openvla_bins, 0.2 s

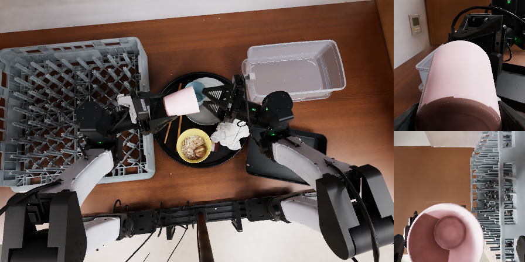R 29 -90 594, -94 -32 11, 4 20 98, 93. L -75 -66 578, 95 -30 8, 31 93 -18, 61. Camera 778, 0 -19 -98

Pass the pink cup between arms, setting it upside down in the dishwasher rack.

130 120 133 140 152 124 255 115 127 127 128 118 122 108
